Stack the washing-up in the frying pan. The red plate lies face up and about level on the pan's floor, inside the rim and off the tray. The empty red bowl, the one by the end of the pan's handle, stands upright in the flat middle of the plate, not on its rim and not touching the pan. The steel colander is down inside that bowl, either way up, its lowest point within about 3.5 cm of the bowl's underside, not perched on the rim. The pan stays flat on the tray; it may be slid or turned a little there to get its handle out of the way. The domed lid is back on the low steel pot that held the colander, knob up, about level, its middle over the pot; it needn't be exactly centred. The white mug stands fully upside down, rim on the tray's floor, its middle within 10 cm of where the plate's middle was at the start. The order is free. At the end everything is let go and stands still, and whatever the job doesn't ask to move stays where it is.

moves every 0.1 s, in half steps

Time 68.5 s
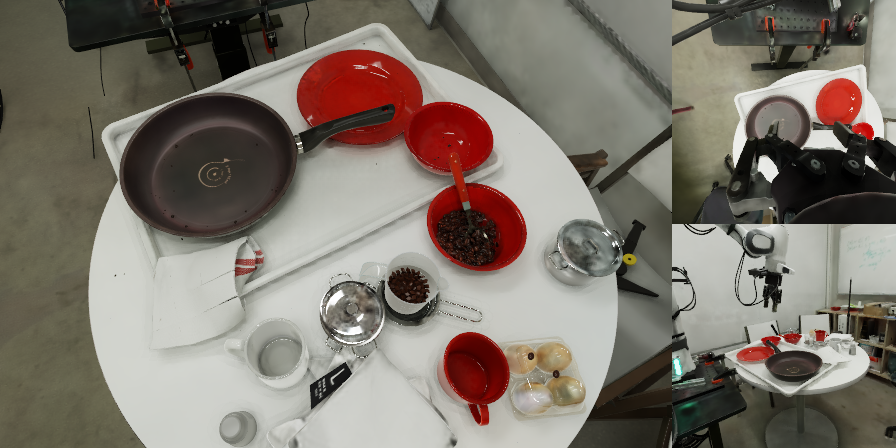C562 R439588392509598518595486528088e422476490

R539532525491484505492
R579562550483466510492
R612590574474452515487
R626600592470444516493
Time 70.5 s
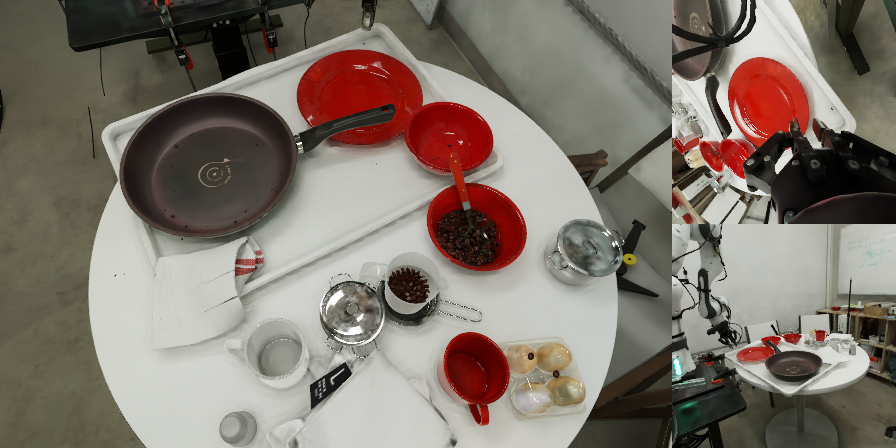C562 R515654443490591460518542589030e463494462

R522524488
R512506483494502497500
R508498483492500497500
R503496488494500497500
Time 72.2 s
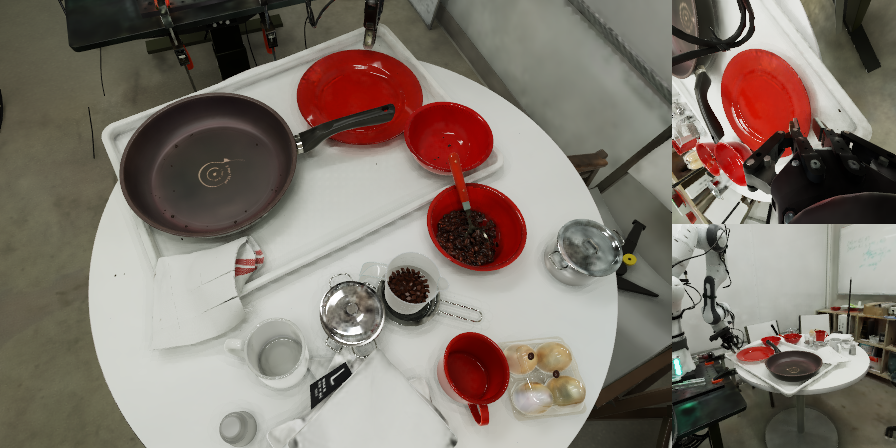C562 R516662440491589456519545587030e469502457

R504544484487500505500
R502534482479500504500
R502526484469500506494
R502520486461500507494
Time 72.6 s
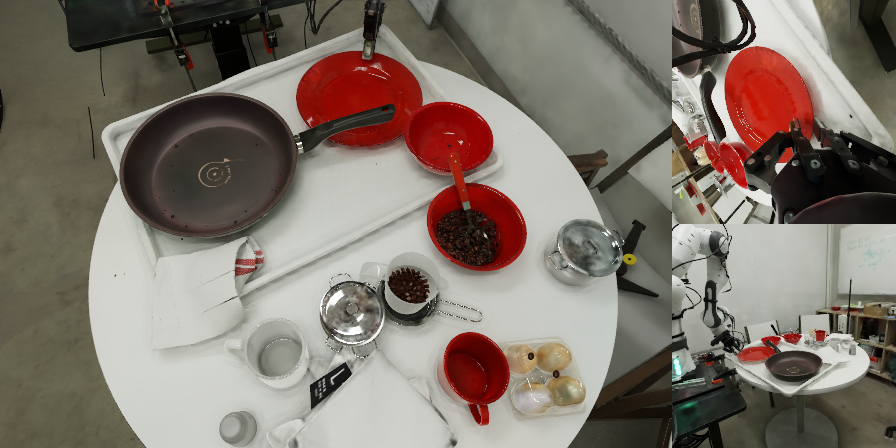C562 R516667436488583445518556581026e475507457

R503516492471500507500
R502514498483500504500
R500512498
R497508494
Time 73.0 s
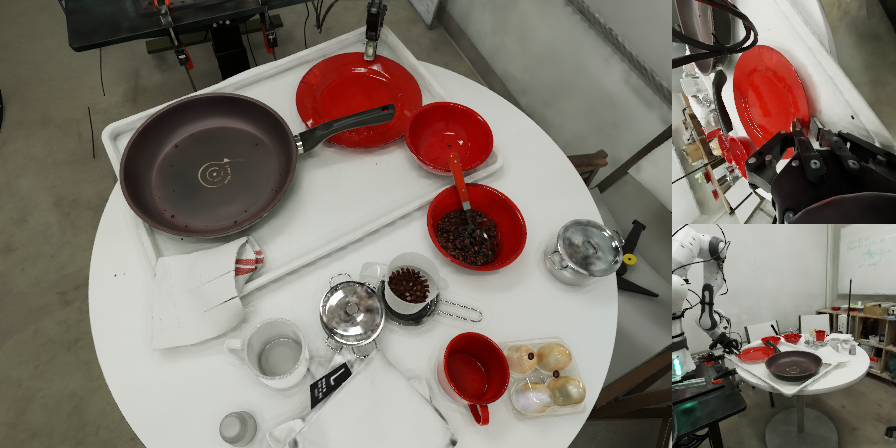C562 R517668436487576437516565575024e480510460

R495506493
R494506497
R494508501
R496506503
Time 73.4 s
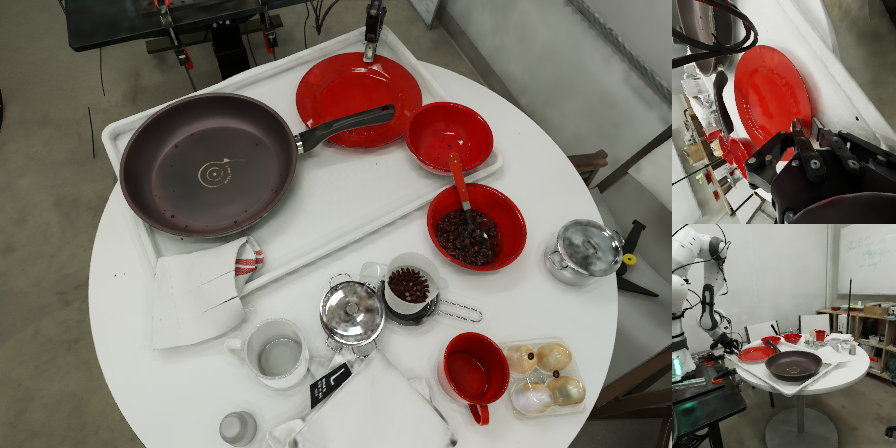C562 R516668436486576436516565574024e480510460

R498506504502500500476
R500504504502500500476
R502502504502500500480
R503502506502500500485
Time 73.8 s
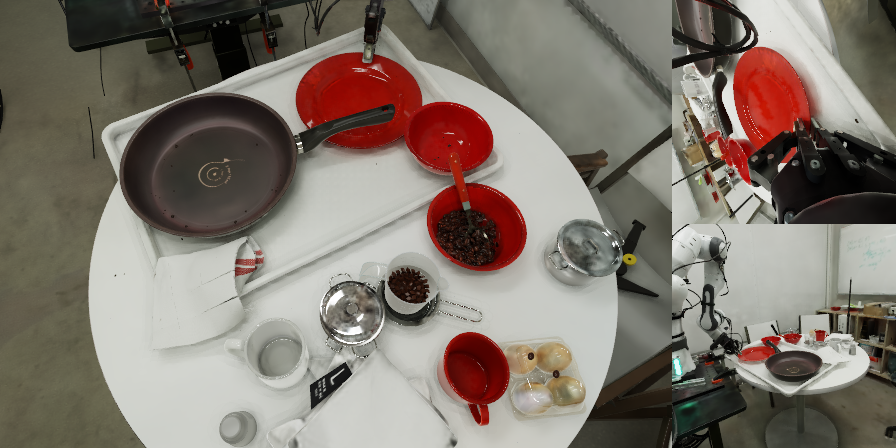C562 R516669435486576437516565574015e480511460

R498484516492500503485
R495464526479500506485
R489446543471500507490
R481434558467502508486
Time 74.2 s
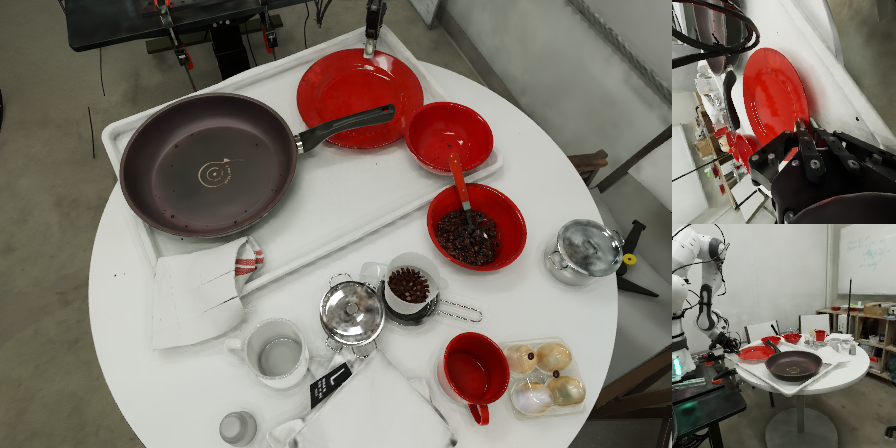C562 R516665437485570430514571568012e482510463

R473426575467502508488
R466418579467502506489
R466400568469502506491
R465382556471502505493
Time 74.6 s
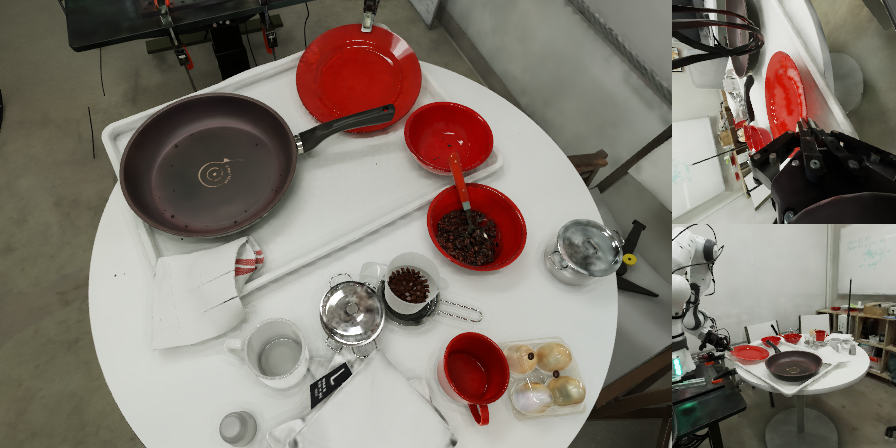C562 R514657447483558420511582557005e485508472

R466362528475504503494
R465346506477506503500
R440358461481510504500
R416376427485514504500
